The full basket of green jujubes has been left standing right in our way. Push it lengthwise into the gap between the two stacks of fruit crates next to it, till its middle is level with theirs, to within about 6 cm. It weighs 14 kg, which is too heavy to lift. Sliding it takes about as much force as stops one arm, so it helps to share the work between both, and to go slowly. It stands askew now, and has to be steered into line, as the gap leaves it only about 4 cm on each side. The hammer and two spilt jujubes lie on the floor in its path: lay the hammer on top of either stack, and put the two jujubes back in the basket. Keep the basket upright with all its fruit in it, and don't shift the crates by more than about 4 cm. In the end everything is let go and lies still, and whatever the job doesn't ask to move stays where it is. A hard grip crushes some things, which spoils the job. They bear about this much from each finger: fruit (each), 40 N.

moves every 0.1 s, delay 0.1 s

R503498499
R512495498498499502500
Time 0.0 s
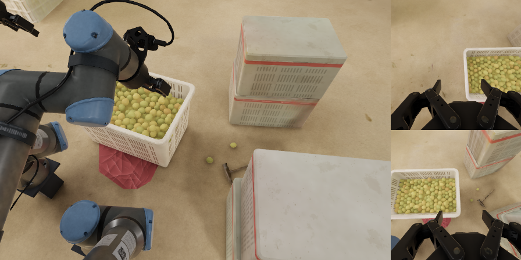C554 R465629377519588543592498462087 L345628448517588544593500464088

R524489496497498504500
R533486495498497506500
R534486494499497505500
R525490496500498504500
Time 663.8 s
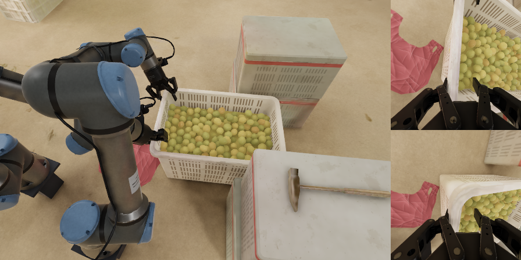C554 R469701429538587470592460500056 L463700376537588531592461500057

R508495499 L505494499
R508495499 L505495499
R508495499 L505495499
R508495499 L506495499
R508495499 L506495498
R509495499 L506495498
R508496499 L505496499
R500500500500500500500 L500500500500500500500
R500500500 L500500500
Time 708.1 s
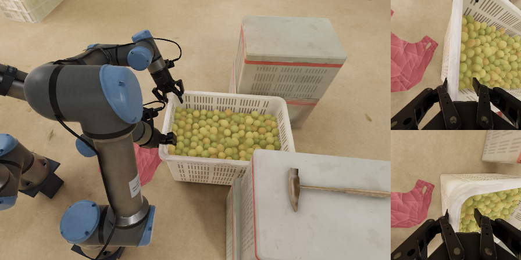C554 R476701426538588470592461500057 L472701372537588530592461500057

R509495500 L505493499
R509495499 L505493499
R509495499 L506493499
R509495499 L506493499
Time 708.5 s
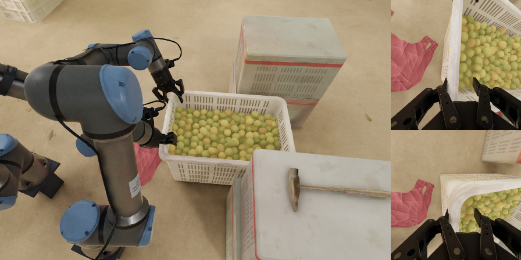C554 R476701426538588470592461500057 L472701372537588530592461501057

R510494499 L506492499
R509495500 L506493499
R509495500 L506493499
R509496499 L505494499
R509496499 L505494499
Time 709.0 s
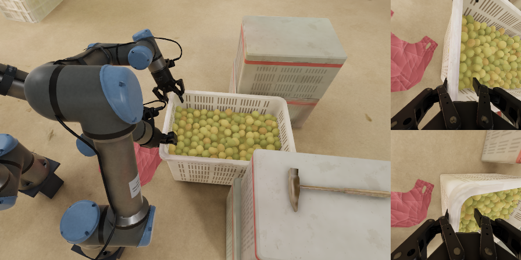C554 R476701426537588470592461500057 L472700372537588530592461501057

R509496499 L506494499
R510496499 L506494499
R510496499 L506494499
R510496499 L506494499
R509497499 L506495499
R510497499 L506495499
R510497499 L506495499
R510497500 L506495499
R510496499 L506494499
R511496499 L507494499
R511496499 L507494499
R511496500 L507494499
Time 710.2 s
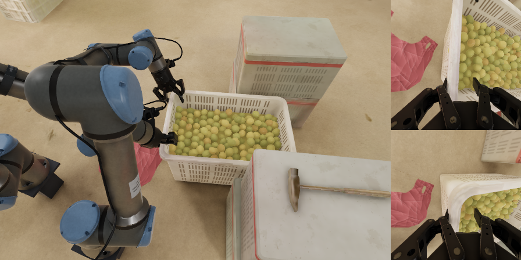C554 R477701426537588470592461500057 L473700372537588530592461500057

R509496499 L506495499
R510496499 L506494499
R510496499 L506494499
R510496500 L506495499
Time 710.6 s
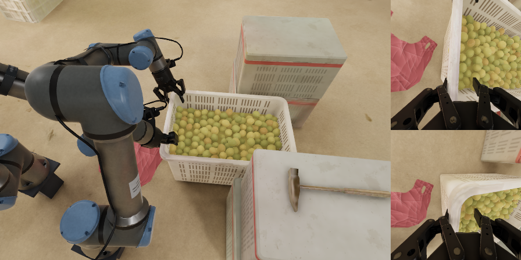C554 R477701426537588470592461500057 L473700372537588530592461500057

R510496500 L506495499
R510496499 L507494499
R510497499 L506495499
R510497499 L506495499
R510496500 L507495499
R510496499 L507494499
R510496499 L507494499
R510496500 L506495499
R509497499 L506495499
R509497499 L506495499
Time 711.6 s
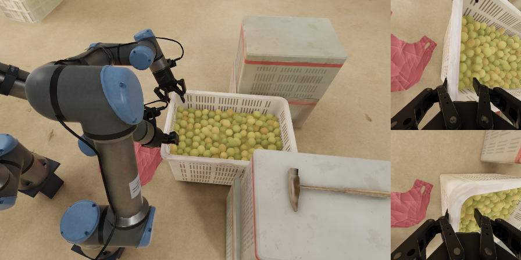C554 R478701426537588470592461500057 L474700372537588530592461500057

R509497499 L506495499
R510497499 L506495499
R510497499 L506495499
R510496499 L506495499
R510497499 L506495499
R510497499 L506495499
R510497500 L506495499
R510496499 L506495499
R509496499 L506495499
R509496499 L506495499
R500500500500500500500 L500500500500500500500
R500500500 L500500500
R500497499 L499499500
R496498500 L494499500
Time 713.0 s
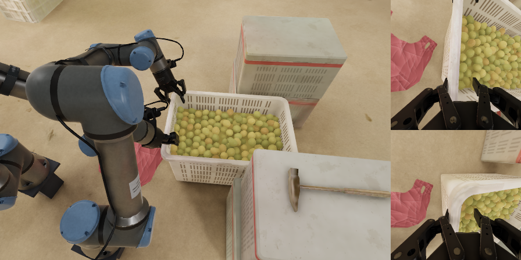C554 R478701426537588470592461500056 L474701372537588530592461501056

R496498500 L495499500
R497499500 L496499500
hold
hold
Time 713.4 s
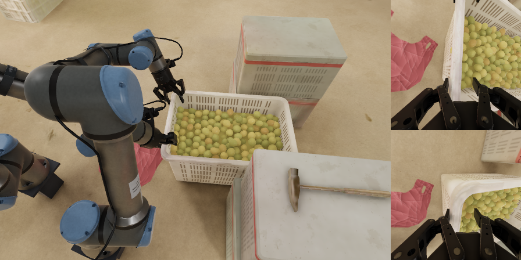C554 R477701426537588470592461500056 L472700372537588530592461500056

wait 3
R501501500500500499500 L501501500
R502502500500501498500 L502501500501500498500
R503502501 L503502500
R503503501 L502504500
R503503501 L502504499
R504503501 L502503499
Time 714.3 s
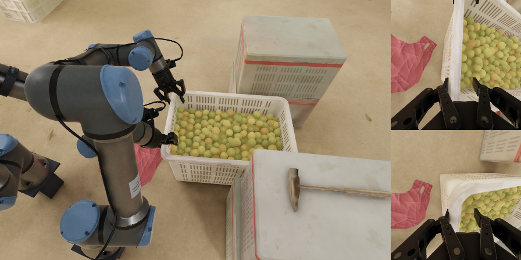C554 R478701426539587470591459499056 L473701372539587531591459500056

R503502501 L503501499
R504501501 L503499500
R505500501 L503498500
R506499501 L503498499
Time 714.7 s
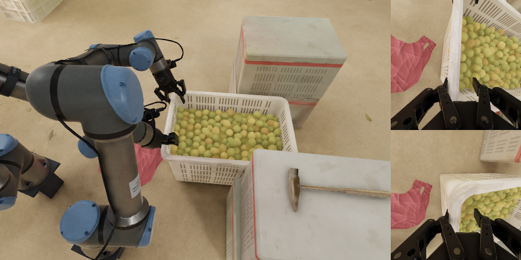C554 R478701426538587470591460500056 L474701372539587531591459500056

R506499501 L503497499
R507498500 L504497499
R507498500 L504496499
R508498500 L504496499
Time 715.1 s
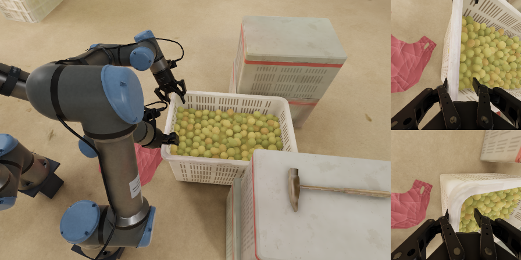C554 R478701426538588470592460500057 L474701372538587531592460500057

R508497501 L504495499
R508497500 L505495499
R508496500 L505494499
R509496500 L505494499
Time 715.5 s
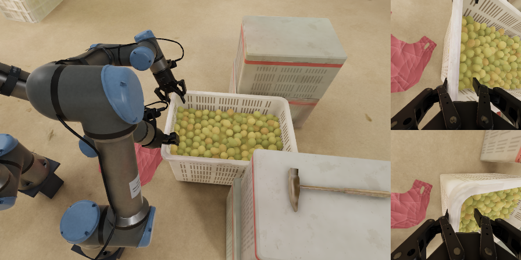C554 R478701426538588470592460500057 L474701372537587531592461500057

R509495500 L505493499
R509495500 L505493499
R509495500 L506493499
R509495500 L505493499
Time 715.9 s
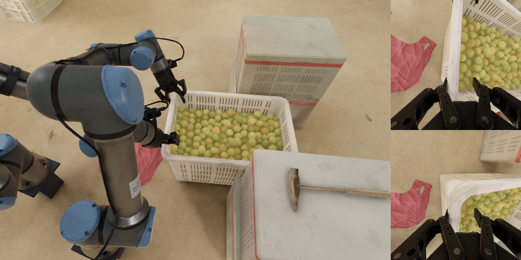C554 R478701426538588470592460500057 L474701372537587531592461500057

R509495500 L506493499
R509495500 L505493498
R509495500 L506493498
R509496500 L506493498
R509496500 L506494499
R509496500 L506494499
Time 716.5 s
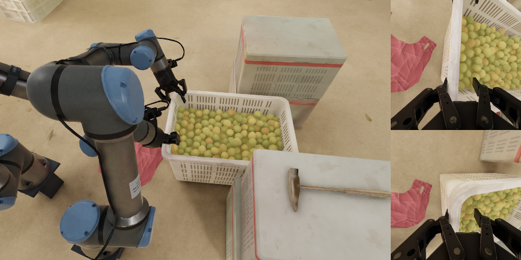C554 R479701426538588470592460500057 L475700372537588531592461500057

R509496500 L506494499
R509496500 L506494499
R509496500 L506494499
R509496500 L506494499
R510496500 L506494499
R509496500 L506494499
R509497500 L506495499
R509497500 L506495499
R509497500 L506495498
R500500500500500500500 L500500500500500500500
R500500500 L500500500500500500500
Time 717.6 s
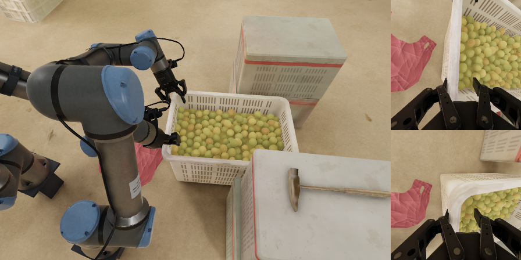C554 R479701426537588470592461500056 L474701372537588531592461500057

R498501499 L499497501
R495499500 L492501502
R495501501 L492501502
R496500501 L496501502
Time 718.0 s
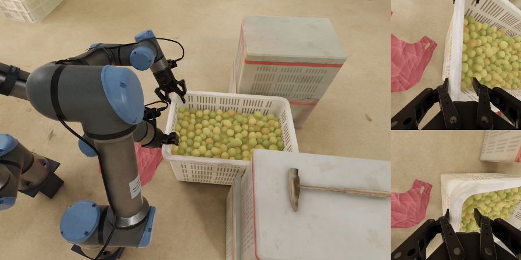C554 R478701426538588470592460500056 L473701372537588531592461500056

L500500500
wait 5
R501501500 L501500499500500499500
R503501500501500499500 L502501499500500498500
R504501500 L503502499
R505502500 L502503498
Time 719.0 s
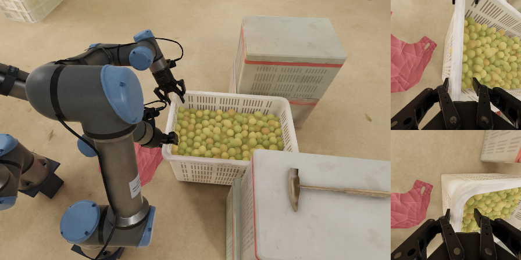C554 R477701426538588470592460500056 L473701373538587531592460500056

R504501500 L502503498
R504502500 L503502498
R504501500 L503501499
R504501500 L503499500
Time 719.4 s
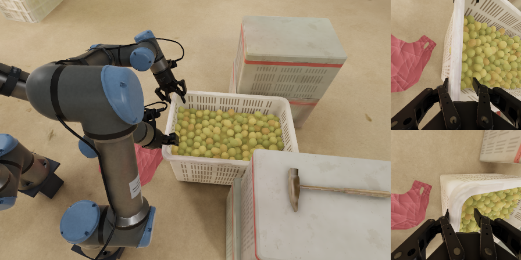C554 R479702426538588471592460499056 L474701372538587531592460500056

R504500500 L502499500
R504500500 L502499500
R505499500 L502499500
R505499500 L502499500
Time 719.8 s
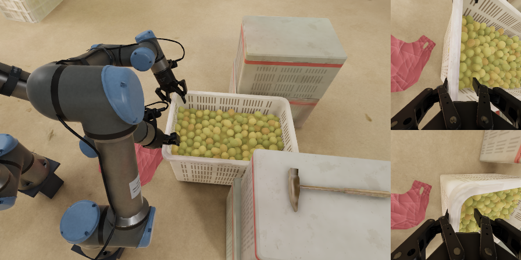C554 R479702426538588471592460500056 L475701372538587531592460500056

R506499500 L503498500
R507498499 L503497500
R507498499 L504497500
R507497500 L504496500
